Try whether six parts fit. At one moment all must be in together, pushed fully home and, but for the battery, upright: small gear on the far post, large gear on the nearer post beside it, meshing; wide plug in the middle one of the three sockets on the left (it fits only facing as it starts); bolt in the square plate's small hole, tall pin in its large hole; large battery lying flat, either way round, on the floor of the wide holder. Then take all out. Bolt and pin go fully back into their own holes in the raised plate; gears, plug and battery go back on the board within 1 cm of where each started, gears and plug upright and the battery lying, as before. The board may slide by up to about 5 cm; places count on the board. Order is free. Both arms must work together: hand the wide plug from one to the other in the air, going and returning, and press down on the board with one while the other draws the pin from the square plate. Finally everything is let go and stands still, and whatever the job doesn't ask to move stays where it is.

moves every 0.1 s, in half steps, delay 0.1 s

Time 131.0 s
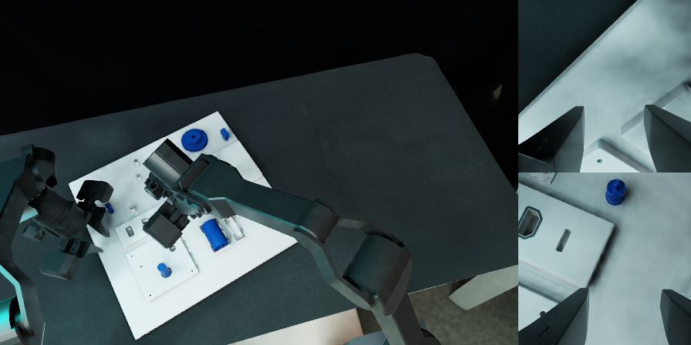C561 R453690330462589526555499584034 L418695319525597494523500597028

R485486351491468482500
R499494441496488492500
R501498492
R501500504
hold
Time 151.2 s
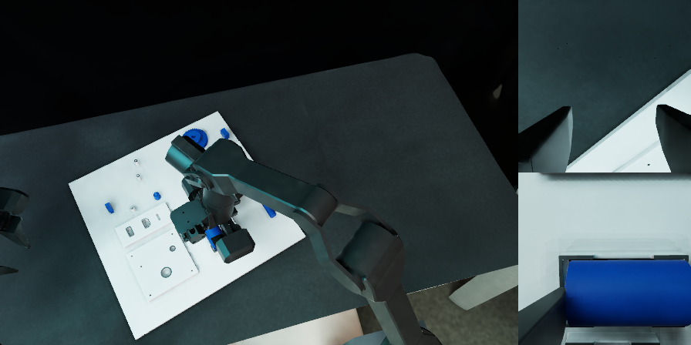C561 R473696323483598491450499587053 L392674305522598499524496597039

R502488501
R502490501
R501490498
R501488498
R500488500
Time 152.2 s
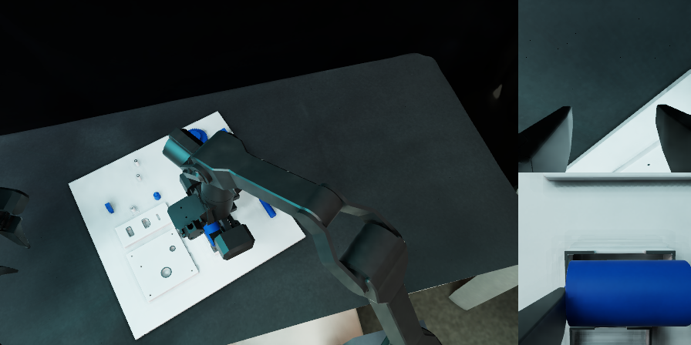C561 R473691324483598491451499587053 L392674305522598499524496597039

R501490498
R502490501
R503490499
R500492500
hold
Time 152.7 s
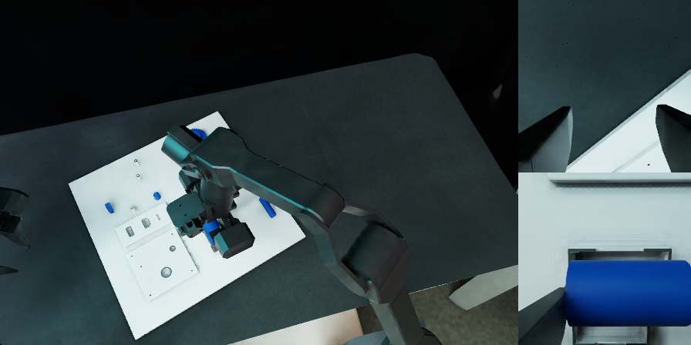C561 R473689323482598491451499587053 L392674305522598499524496597039

hold
hold
hold
R524508517
R575522553501496498490
R618532576501492498490
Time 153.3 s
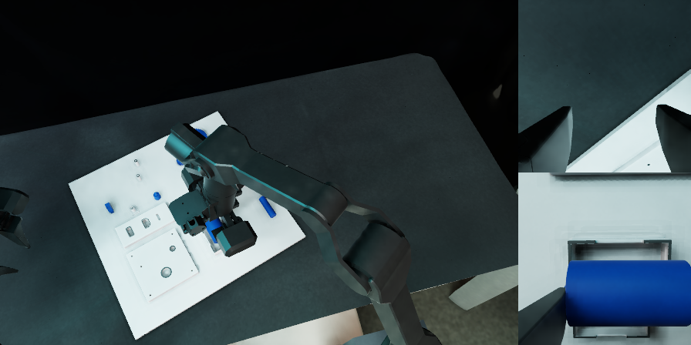C561 R476689326483598491451500587053 L392674305522598499524496597039

R606528561500492500490
R552514526
R509502503
hold
hold
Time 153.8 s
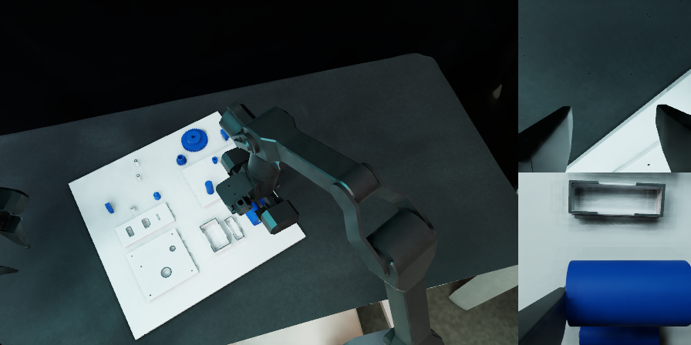C561 R492693335483598490447500585053 L392674305522598499524496597039

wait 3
R499506502498502499490
R499514502499504497490
R499518502
R499518502501504498490
R499512502
R500510500
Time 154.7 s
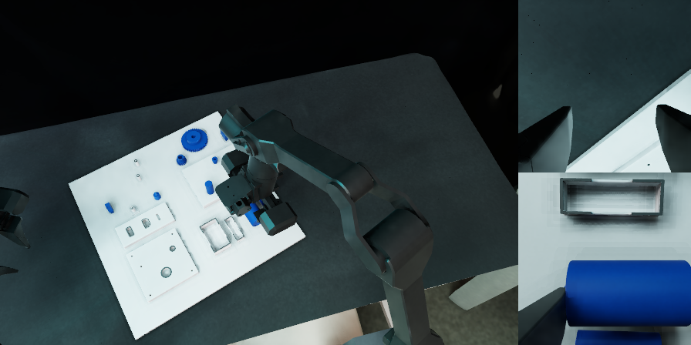C561 R492696336484598490449500586053 L392674305522598499524496597039

R500510500
R500508500
R500504500
hold
hold
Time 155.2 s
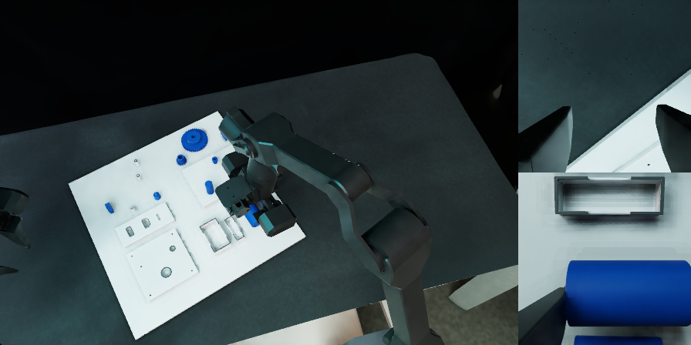C561 R492698336484598490450500586053 L392674305522598499524496597039

R500502500498500499517
R501502498498500499517
R500500500500500500513
hold
hold
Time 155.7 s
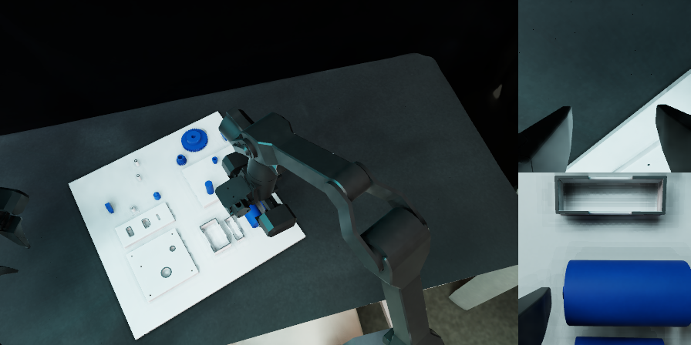C561 R492698336484598490450501586069 L392674305522598499524496597039

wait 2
R500490500
R503480499
R500472500500500500507
R500470500500500500507
R500482500
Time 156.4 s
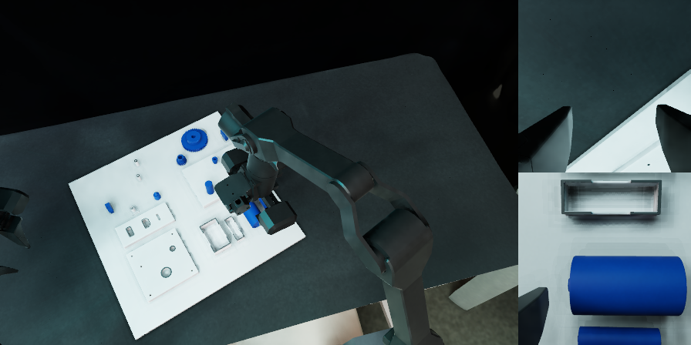C561 R492694336484598490450501586074 L392674305522598499524496597039

R501494498
hold
hold
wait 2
R518486504
R564454511
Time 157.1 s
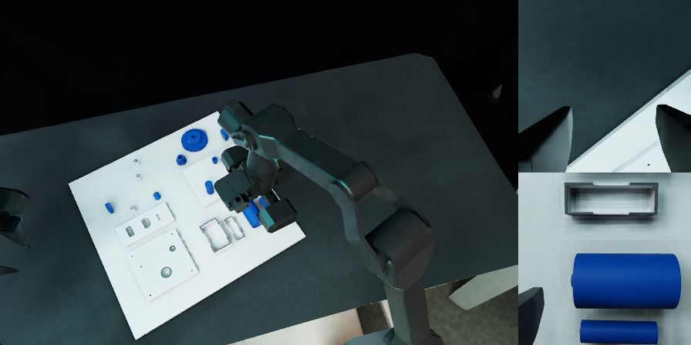C561 R492692336484598490450501587077 L392674305522598499524496597039

R614414513
R642396499
R630406485
R589436481
R537472491
